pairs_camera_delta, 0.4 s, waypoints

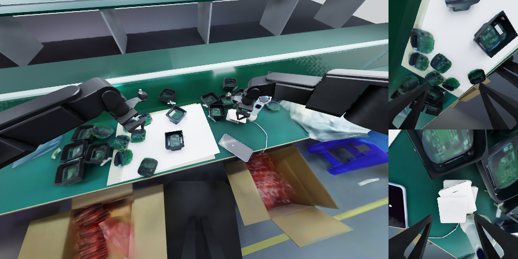R 257 -94 606, 0 49 87, 34 -82 46, 82. L -252 -22 455, 1 49 87, 77 56 -32, 99. Base. Camera 551, 0 -49 -87

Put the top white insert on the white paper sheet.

R: position x=+1 y=+10 z=+10 rotation rx=-0.2 ry=-0.1 rz=-0.2 grip=+1 | L: grip=+1
